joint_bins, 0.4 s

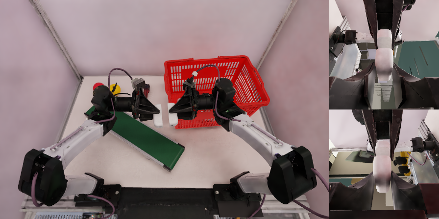R joints 24 76 54 21 -69 90, 212 -25 340, -5 100 -1, 0 -1 -100, 27. L joints -23 76 49 37 69 -99, 218 31 338, 1 -100 1, -1 1 100, 28. Camera -140 -8 872, 56 2 -83, 0 -100 -2

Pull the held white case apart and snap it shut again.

132 130 129 130 131 129 0 124 130 131 126 124 130 0
